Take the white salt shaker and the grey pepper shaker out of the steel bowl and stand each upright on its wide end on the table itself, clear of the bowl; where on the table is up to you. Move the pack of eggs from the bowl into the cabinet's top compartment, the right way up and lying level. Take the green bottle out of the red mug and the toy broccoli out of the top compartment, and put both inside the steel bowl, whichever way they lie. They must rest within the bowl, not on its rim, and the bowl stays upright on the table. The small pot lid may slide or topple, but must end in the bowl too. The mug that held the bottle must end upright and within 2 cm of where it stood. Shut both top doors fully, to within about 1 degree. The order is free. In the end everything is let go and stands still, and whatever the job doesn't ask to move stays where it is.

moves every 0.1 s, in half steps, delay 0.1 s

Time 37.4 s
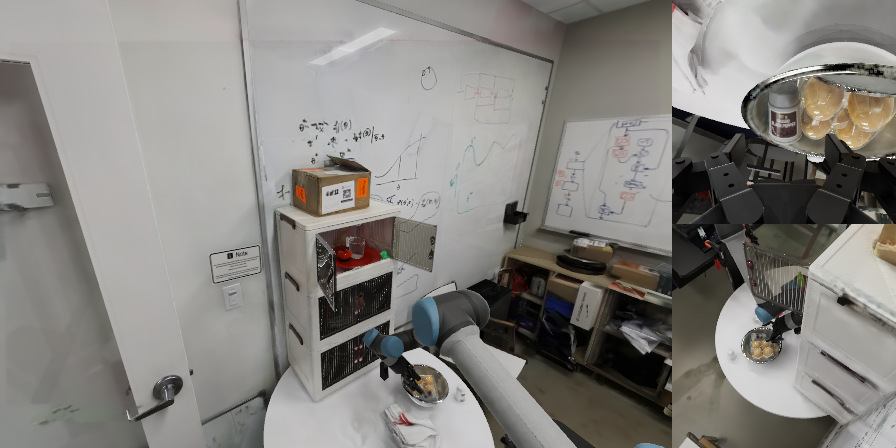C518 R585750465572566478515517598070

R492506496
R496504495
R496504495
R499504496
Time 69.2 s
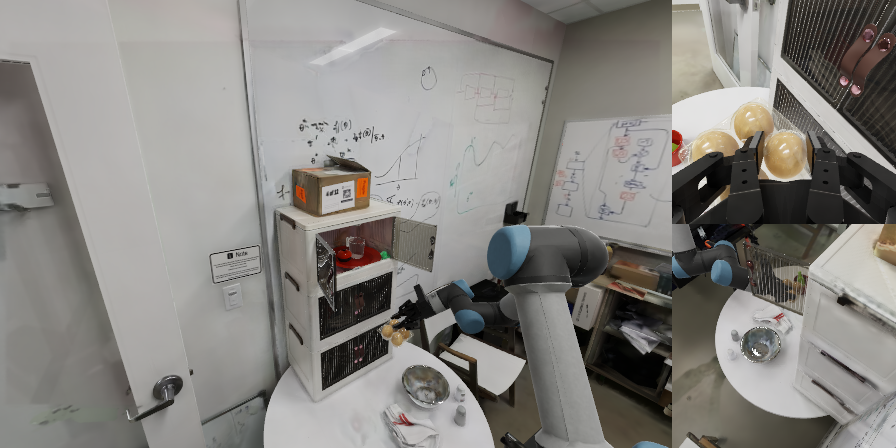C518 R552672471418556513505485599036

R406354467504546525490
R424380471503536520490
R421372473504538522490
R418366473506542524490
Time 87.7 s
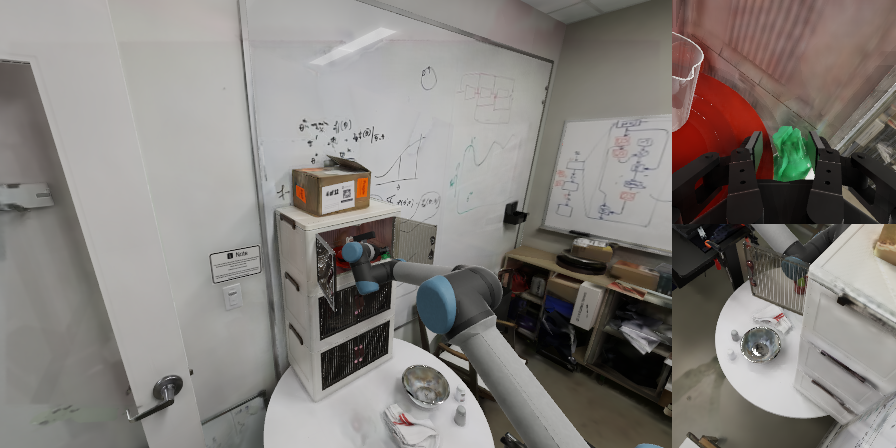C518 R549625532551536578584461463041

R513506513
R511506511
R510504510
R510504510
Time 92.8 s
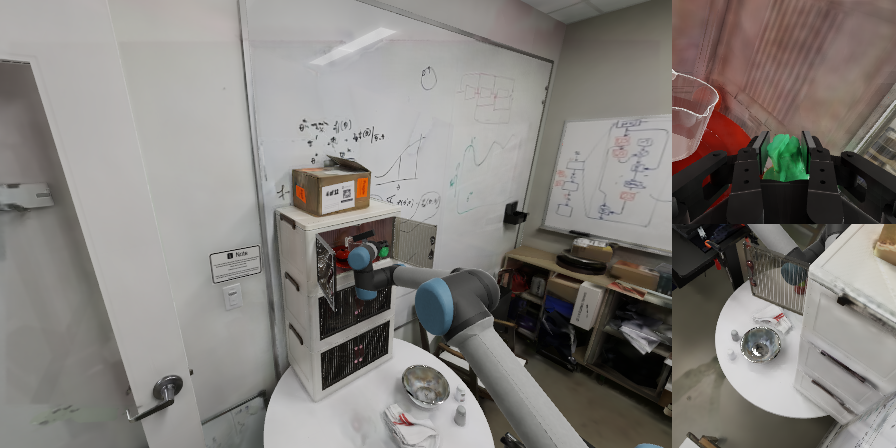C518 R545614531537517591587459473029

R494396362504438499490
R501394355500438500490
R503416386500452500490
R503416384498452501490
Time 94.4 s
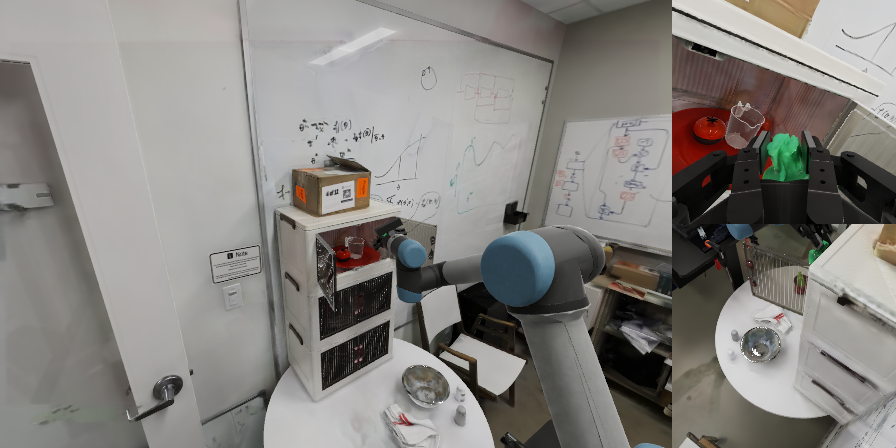C518 R544591500488516598589459517029

hold
R508540514494500499490
R536644546476500496490
R580798577452502494490
R577784569455502494490
R563734552464502495490
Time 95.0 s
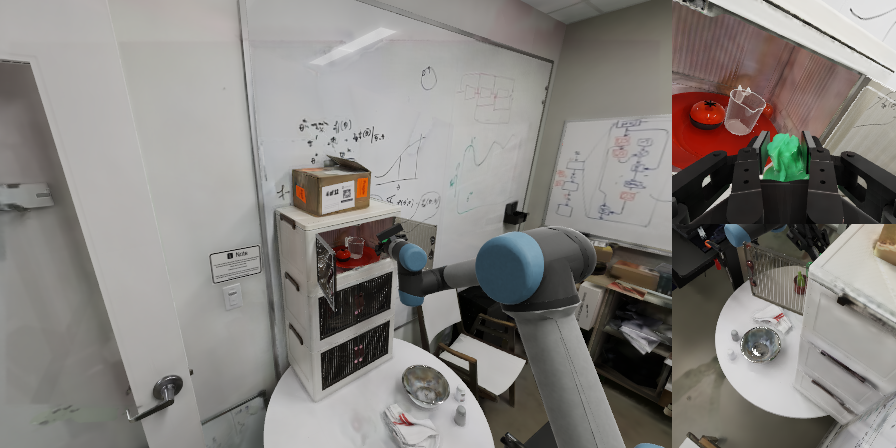C518 R547605504489523597589459520029

R604836546446502496490
R585770530456502499490
R569722520464502500490
R617842497442506504490
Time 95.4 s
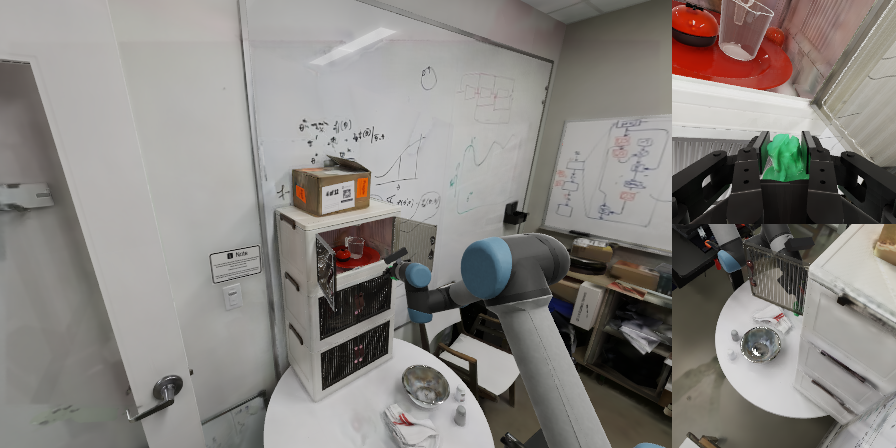C518 R558637511490540591588461526029

R597780491452504504490
R580732489460504504490
R623838450441508508490
R599772451452506507490
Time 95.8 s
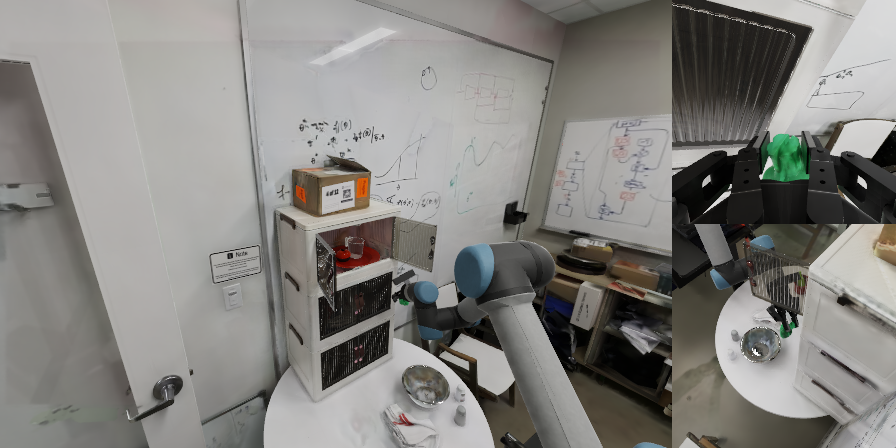C518 R569669512491556583589468531029

R580724456461506508490
R611806408443510514490
R587742420454508513490
R570696430463506511490
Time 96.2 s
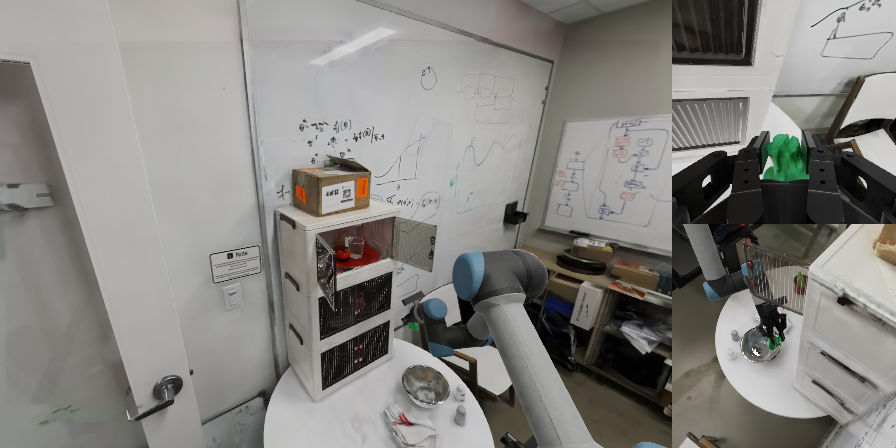C518 R581700506491570571591477534029

R588748388451510515490
R566694406461508512490
R578732373452512517490
R557678397463510514490
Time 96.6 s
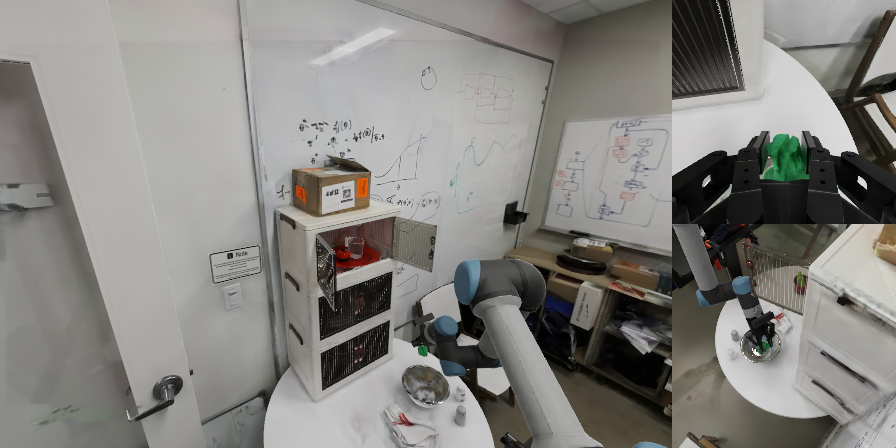C518 R590726496489581558593488534029

R548656402465510514490
R530608428476506511490
R518572448483504508490
R509544465491502505490
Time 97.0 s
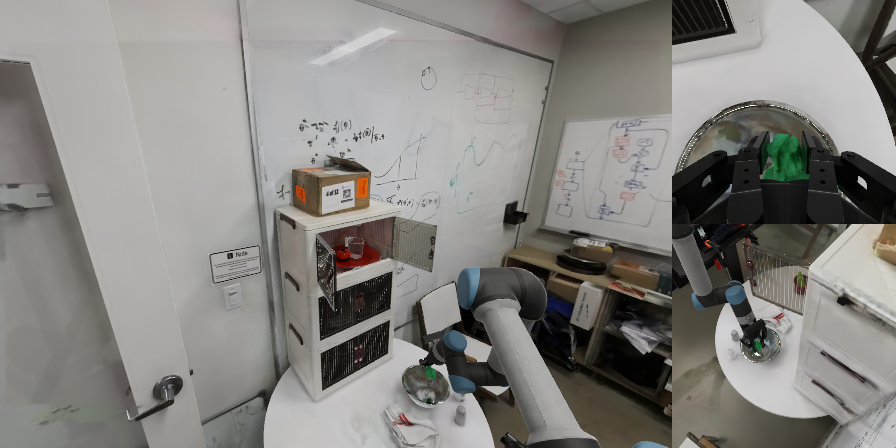C518 R597744486487587548595498531029

R503528478494502502490
R501518484
R500514487
R500510490
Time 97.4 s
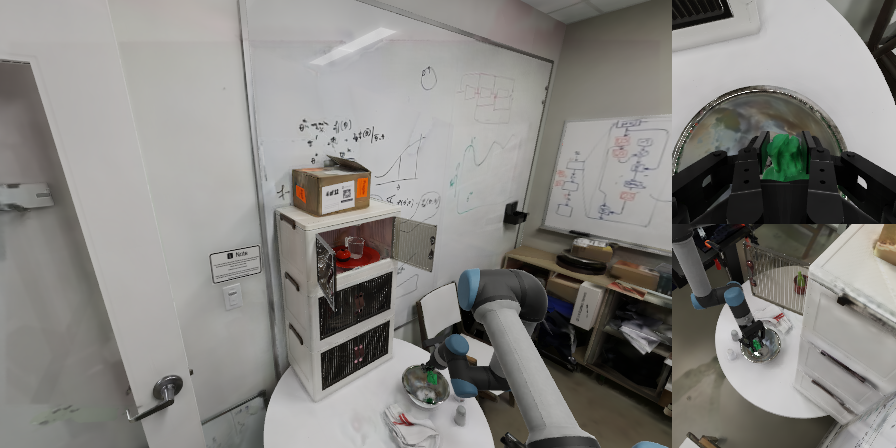C518 R598747484486588545595499531029

R499508493
R499504496
hold
hold
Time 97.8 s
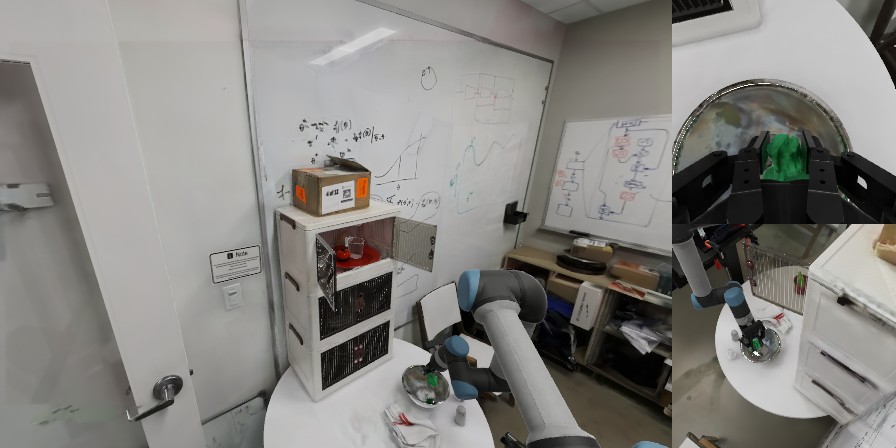C518 R598748482486588544595500530029

R500496503
R500496503
R500496503
R500496503
R500496503
R500496503
R500496503
R500496503
R500496503
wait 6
R500510500
R500518500
R500526500
R499532498
R499534498
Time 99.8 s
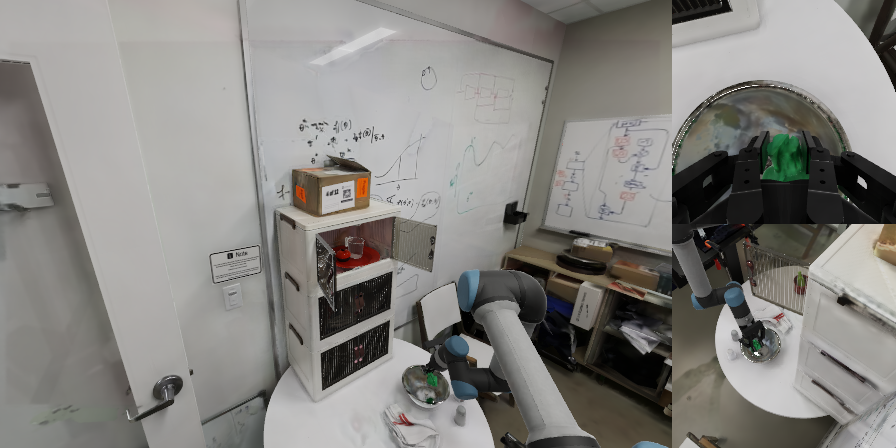C518 R598749483486588545595500530029

R500532497
R499532496
R499530496
R499528496
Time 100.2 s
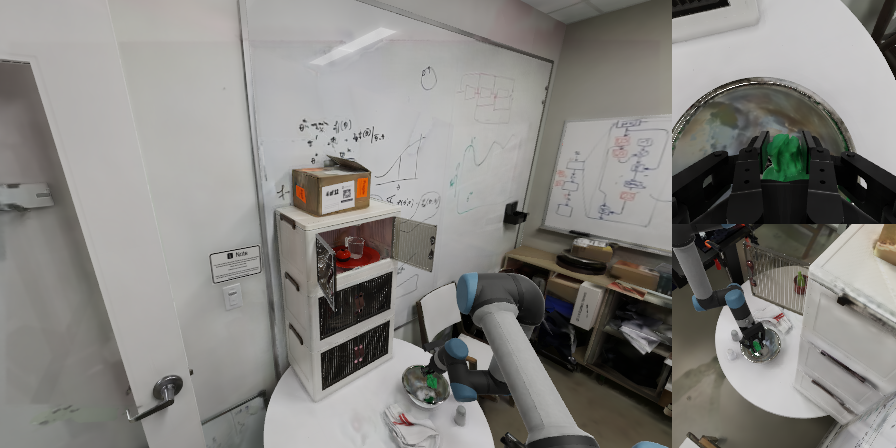C518 R598752483486588545595500530029

R499528496
R499526496
R501522494
R501520494
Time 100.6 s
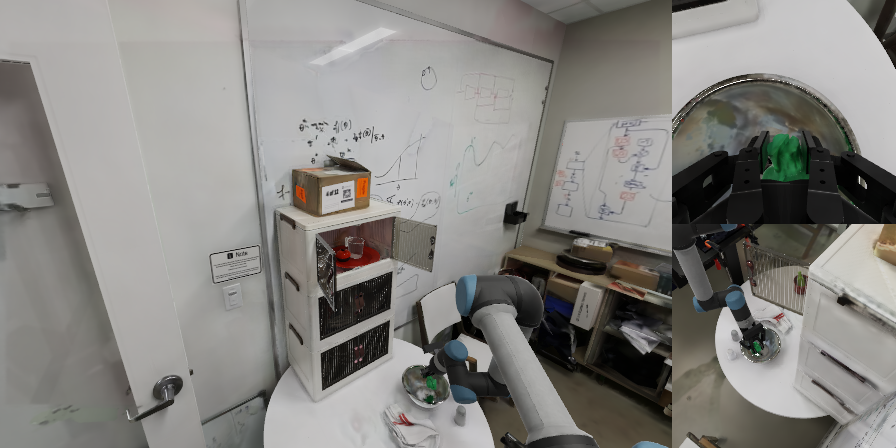C518 R597754483486588545595500530029

R501520494
R501520494
R501520494
R501518494
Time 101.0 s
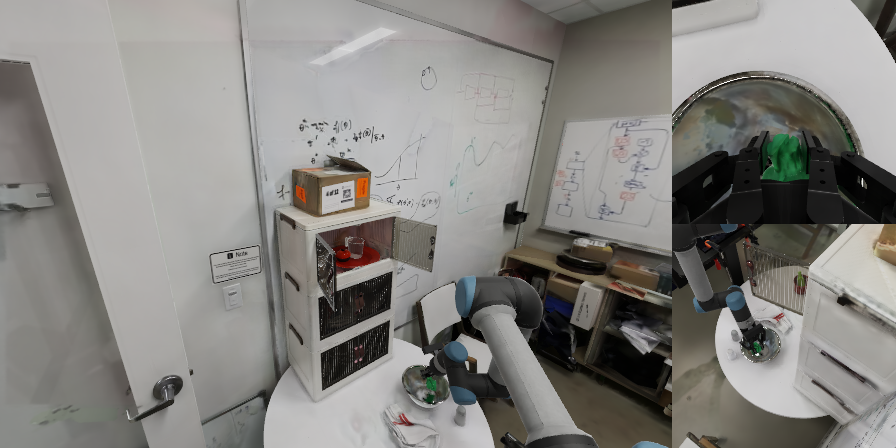C518 R597755483486588545595500530029

R502518496
R500518497
R500516497
R501516494
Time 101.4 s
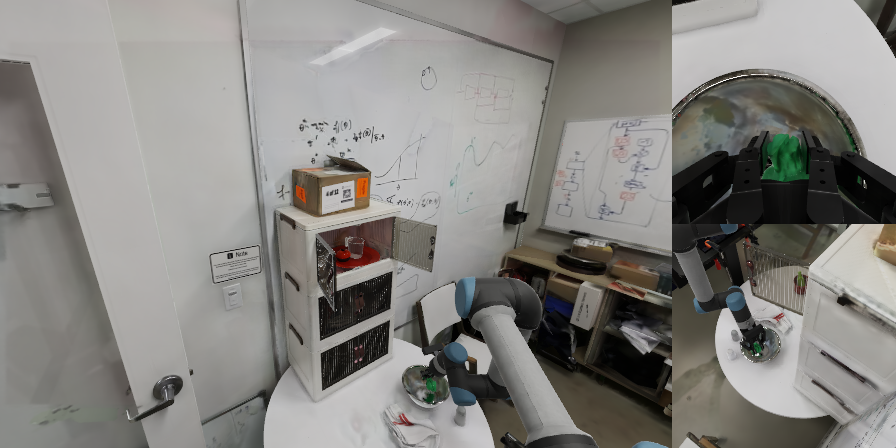C518 R597756483486588545595500530029

R501516494
R501518494
R501518494
R501518494
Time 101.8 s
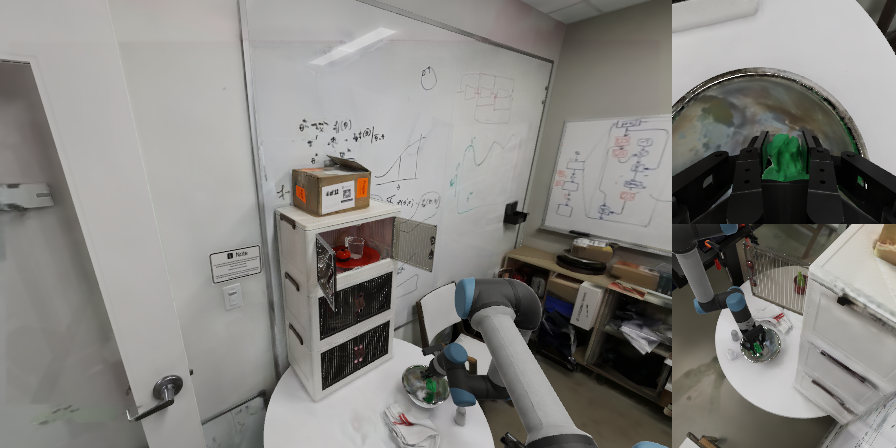C518 R597757483486588545595500530029

R501518494
R501516494
R501514494
R501512494
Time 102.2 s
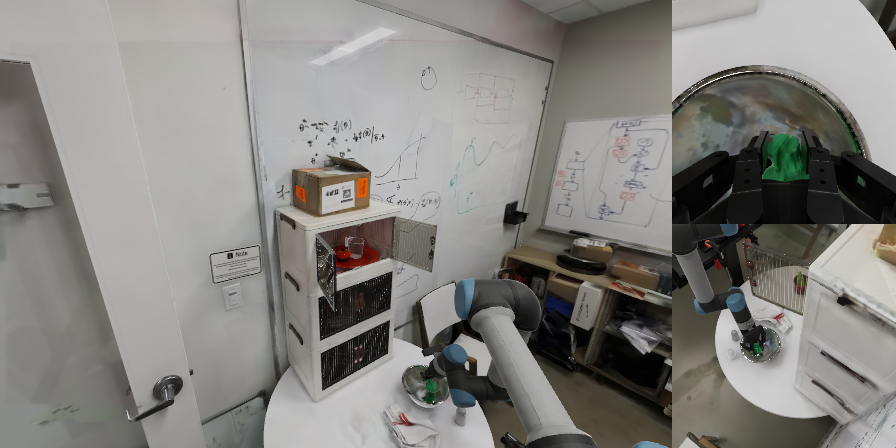C518 R597758483486588545595500530029

R501510494
R500510497
R500508497
R502504499
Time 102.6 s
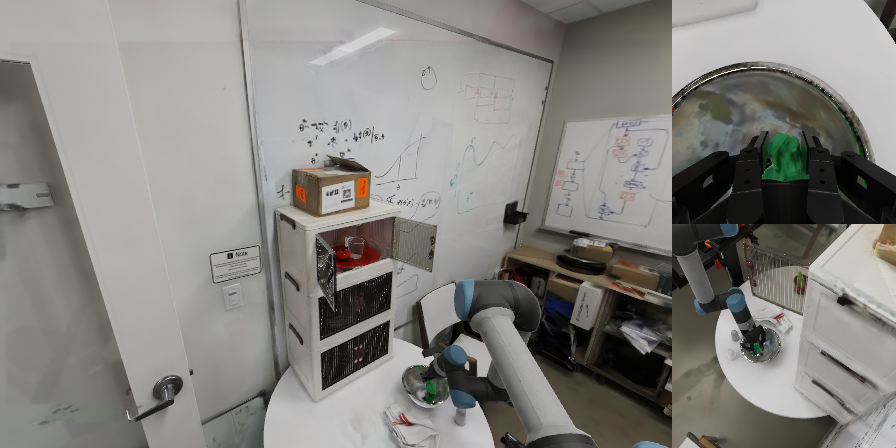C518 R597759483486588545595500530029

hold
hold
hold
hold
R500498500500500500523
